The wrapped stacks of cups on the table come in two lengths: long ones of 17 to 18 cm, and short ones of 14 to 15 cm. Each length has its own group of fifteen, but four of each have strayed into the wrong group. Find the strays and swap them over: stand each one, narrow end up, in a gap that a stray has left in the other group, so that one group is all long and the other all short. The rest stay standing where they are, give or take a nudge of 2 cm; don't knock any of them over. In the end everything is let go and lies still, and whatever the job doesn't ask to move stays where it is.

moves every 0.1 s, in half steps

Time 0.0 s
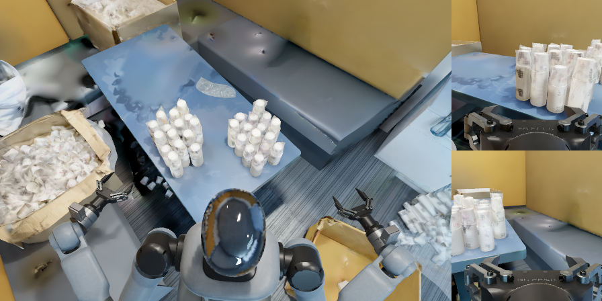C562 R622759339470528591595501531103e584774216 L400763358543529586589498455104e414763219

R498476516503494496500
R498454532505488493500
R492442541505486491460e579462501
R490444541505486493460e578452492
R485452538503486490460
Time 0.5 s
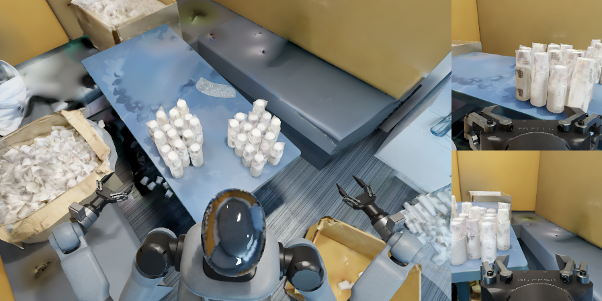C562 R620747347462526589591493540069e598768218 L400763358543529586589498455104e414763219

R485452538503486492472
R480448540505486493484e569454513
R478448539505486493493e571444510
R473456537501484494500
R471454538501484494500
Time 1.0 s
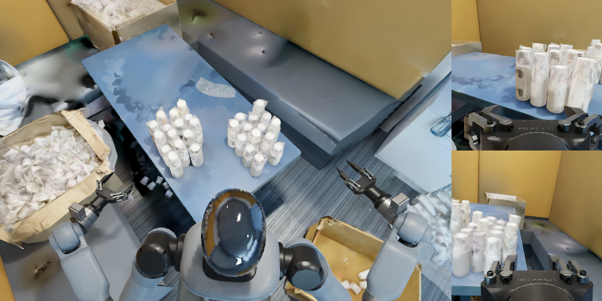C562 R614734357452525584584486552048e614758223 L400763358543529586589498455104e414763219

R471454538501486494500
R467454538501486494500e557446526
R463454537501486494500e555440524
R461462537499486494500
R459464535499486494500
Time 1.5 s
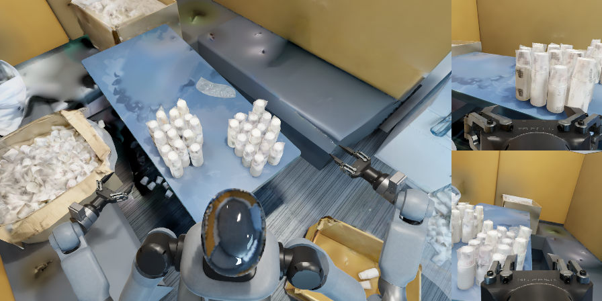C562 R604722366443528578576481562048e628746232 L400763358543529586589498455104e414763219

R457462534501486494500
R455462534499486496500e542436532
R453466534499488496500e540430532
R449472531497488494500
R448474529497486495500
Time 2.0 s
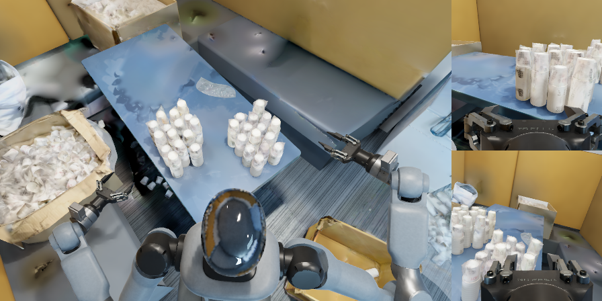C562 R592713375435531570567479571048e638731242 L400763358543529586589498455104e414763219

R445474531497486495500
R445476531497488495500
R442478528497488494500
R442480526495488493500
R440482526495490495500
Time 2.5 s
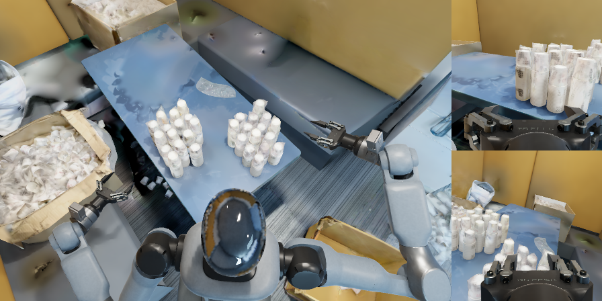C562 R576706382430536561558479579048e643714254 L400763358543529586589498455104e414763219

R440484526495490495500
R438490522495490495500
R438492522495490495500
R435496519493490495500
R435498519493490493500
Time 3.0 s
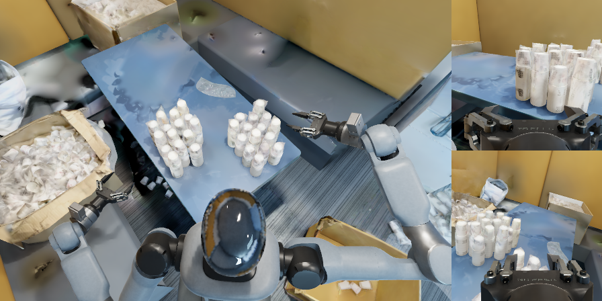C562 R560703387426542552549481585048e644697265 L400763358543529586589498455104e414763219

R435502519493490493500
R435504519493492495500
R435506515493492495500
R434506513493492493500
R434508513493492493500
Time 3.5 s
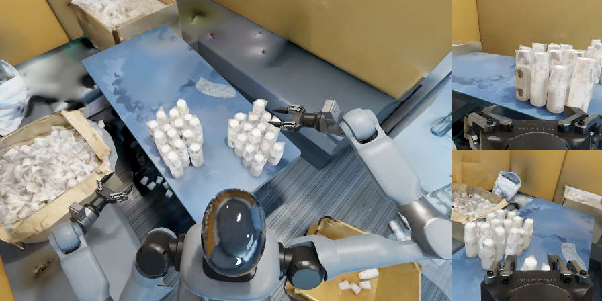C562 R542704391424549544542485590048e640682278 L400763358543529586589498455104e414763219

R432512511493492493500
R434516511491494495500
R434516509491494493500
R434520507493494493500
R435520505493494493500
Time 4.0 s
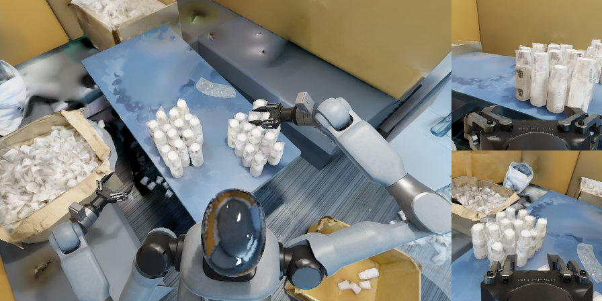C562 R525708393425556535536489593048e632671291 L400763358543529586589498455104e414763219

R435526503491494493500e456448542
R435524503491496493500e452444542
R439528504493496491500
R441528502493496491500
R440534498493496491500
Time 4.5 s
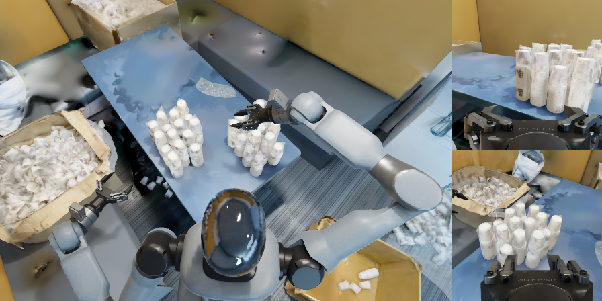C562 R509715393428563528531493595048e621661303 L400763358543529586589498455104e414763219

R440532496493496491500
R440536494491496491500e443458537
R442536496493498491500e437456534
R446540497495498489500
R446542493493498491500
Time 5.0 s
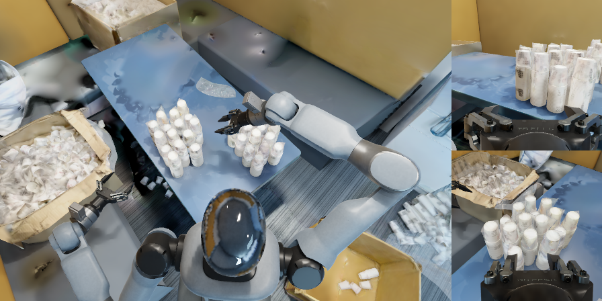C562 R494724391433571522528497596048e608653312 L400763358543529586589498455104e414763219

R447544489493498491500
R449542489493498491500e434472527
R469526494497498494500e446468511
R478522497499498494500
R476524497497500495500
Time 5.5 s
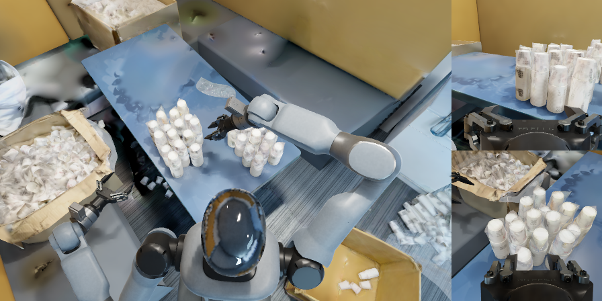C562 R484732389437575518526499596048e596648317 L400763358543529586589498455104e414763219

R471528492497500494500
R480520495e461482505
R484514496498498498500e464480499
R490514497
R490512497498500498500
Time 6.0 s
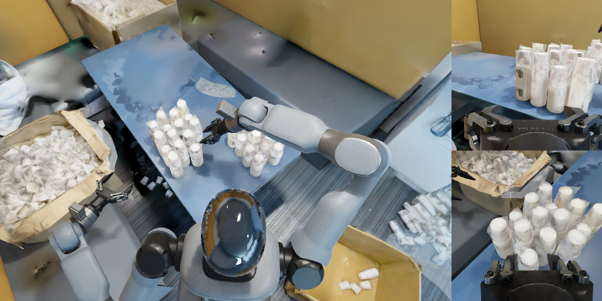C562 R479737387439578516526500597048e588645319 L400763358543529586589498455104e414763219

R490510497
R492510497498500498500
R492508499
R492508499498500498500e482492502
R492508497e482492502
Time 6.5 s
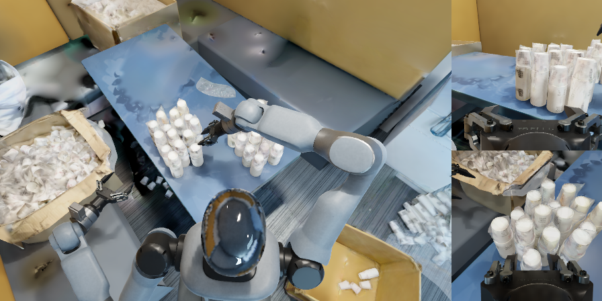C562 R477739387440579515526501597048e585645320 L400763358543529586589498455104e414763219

R496506499
hold
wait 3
R492526503500500498500
R485550506
R481564504
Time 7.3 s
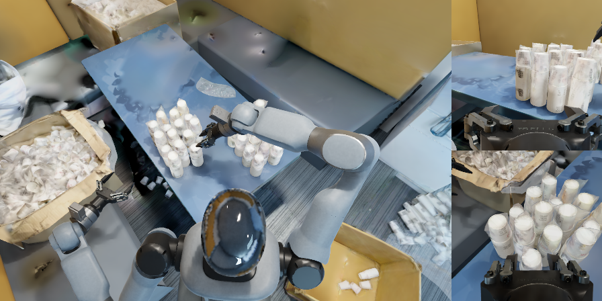C562 R475745387441579516526500597048e582647323 L400763358543529586589498455104e414763219

R483560504
R490538503e502530529
R492532503e509532525
R489528507
R492532503
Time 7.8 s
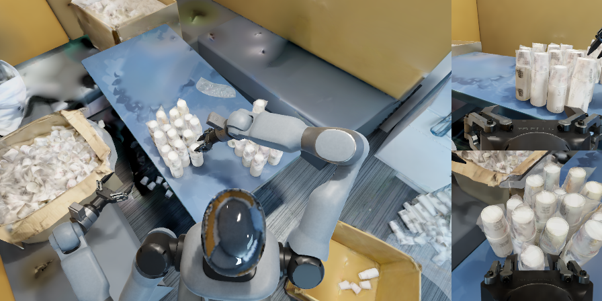C562 R472756388441579515526501597048e581653330 L400763358543529586589498455104e414763219

R492524503
R495520503e508524517
R495516503e512526518
R496512501
R495508503
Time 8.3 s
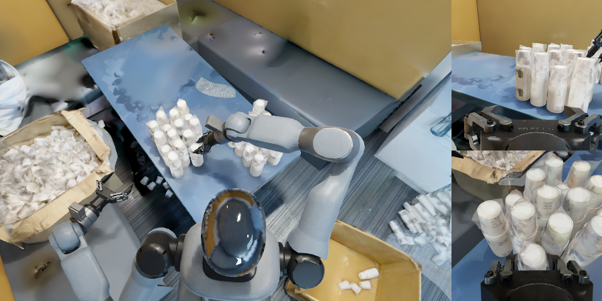C562 R470760389441580515526501597048e582658334 L400763358543529586589498455104e414763219

R497508504
R496508501
R498508502e509518509
R498510502e511520512
R500504502500500500477
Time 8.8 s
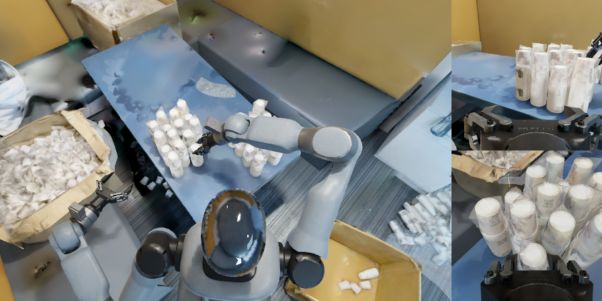C562 R470763389441580515526501597044e582660335 L400763358543529586589498455104e414763219

R500500502500500500477
R500496502500500500484
R500496502500500500486
R500498502500500500486
R500498502500500500486
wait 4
R500466500
R500432500
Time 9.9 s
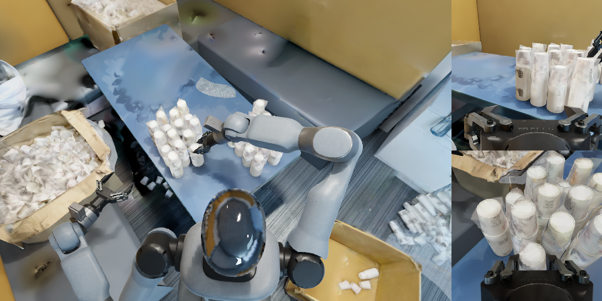C562 R470759388442580514525501597040e582659334 L400763358543529586589498455104e414763219

R497396506
R501388506
R499382506
R501382506
R499388506e484446451
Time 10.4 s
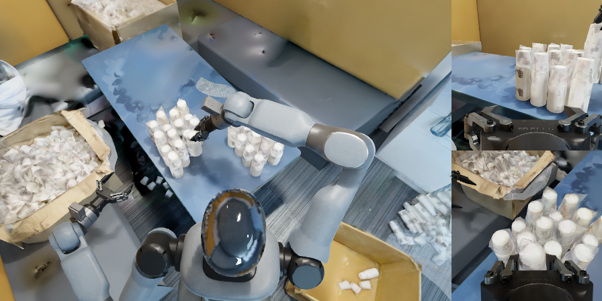C562 R470732388442580514525502597040e583648325 L400763358543529586589498455104e414763219

R501392508e477444448
R503436508
R503478508
R502504500
hold
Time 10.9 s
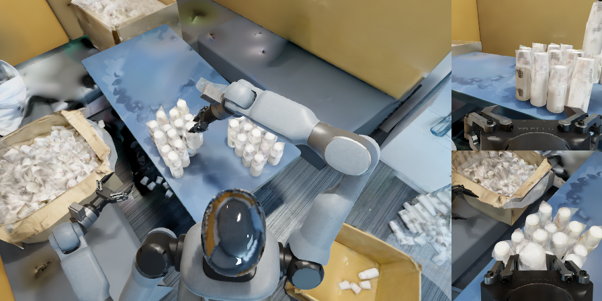C562 R470721389441579515526500597040e581642318 L400763358543529586589498455104e412762220

hold
R512478498 L499484524500506502500
R525452493 L500468546502512502500
R547446496502504500490e516466446 L502458559502516502460
R559462494502506500490e519464438 L502464557500514502460e418468551
R570482487 L508464560500514502460e420460552
